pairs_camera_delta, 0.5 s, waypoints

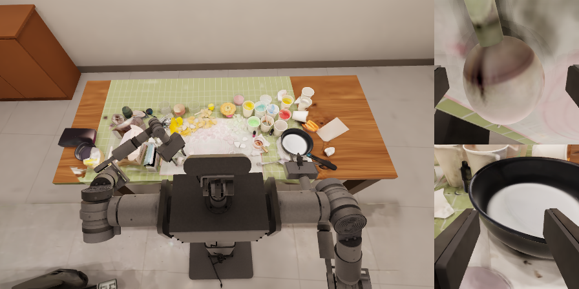R 424 59 1260, 0 -64 77, 100 -1 -1, 37. L -218 87 1344, 31 64 71, 62 -70 36, 70. Camera 1255, -2 -47 -88

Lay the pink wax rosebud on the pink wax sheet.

R: position x=+0 y=+0 z=+0 rotation rx=+0.0 ry=+0.3 rz=-0.2 grip=-1 | L: position x=+2 y=+8 z=+8 rotation rx=-0.3 ry=-0.1 rz=+0.0 grip=-31
